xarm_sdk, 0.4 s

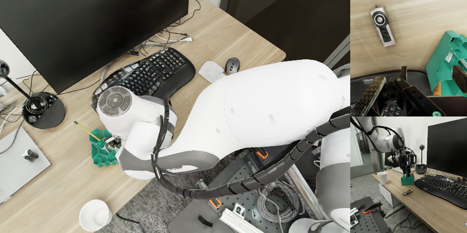R 623 249 122, 17 -1 -99, 12 99 1, 69. Camera 309 311 857, 34 -30 -89, -64 -77 1
arm.set_servo_cartesian([623.3, 248.6, 121.6, 179.3, 9.7, 173.0])
arm.set_gripper_position(663)

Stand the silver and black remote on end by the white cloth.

arm.set_servo_cartesian([556.5, 170.3, 74.3, 180.1, 14.8, 186.3])
arm.set_gripper_position(657)
